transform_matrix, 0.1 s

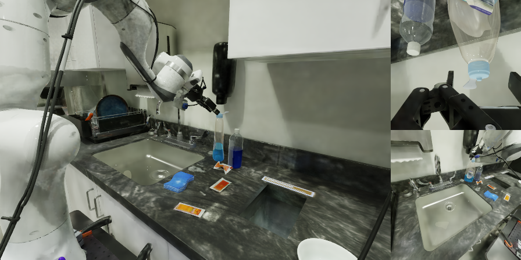R 698 -28 246, 63 -40 -67, 54 84 1, 70. Camera -88 -480 404, 78 56 -27, 58 -81 0
matrix: -0.558 0.545 0.626 0.698 0.367 0.838 -0.403 -0.028 -0.744 0.005 -0.668 0.246; gripper: 0.070

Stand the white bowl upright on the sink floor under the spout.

matrix: -0.594 0.538 0.598 0.651 0.358 0.842 -0.403 -0.033 -0.720 -0.026 -0.693 0.265; gripper: 0.040
